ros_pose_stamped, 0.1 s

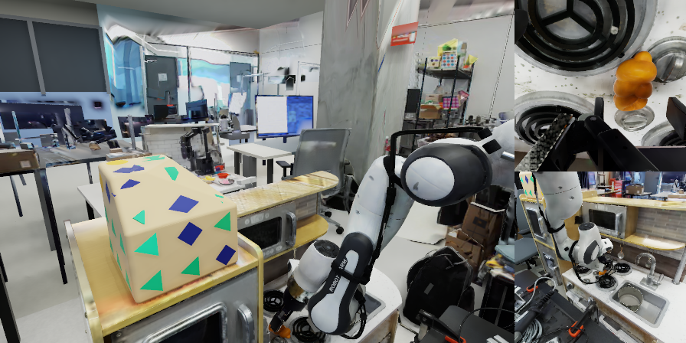R 670 112 44, 39 10 -91, -27 96 -1, 59. Camera 124 598 737, 78 -57 -27, -59 -81 0
pose: {position: {x: 0.6703, y: 0.1122, z: 0.0443}, orientation: {x: -0.133, y: 0.969, z: 0.025, w: 0.205}}
gripper: {position: 0.0593}

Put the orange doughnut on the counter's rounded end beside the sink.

pose: {position: {x: 0.6804, y: 0.1158, z: 0.0203}, orientation: {x: -0.129, y: 0.969, z: 0.027, w: 0.209}}
gripper: {position: 0.0590}
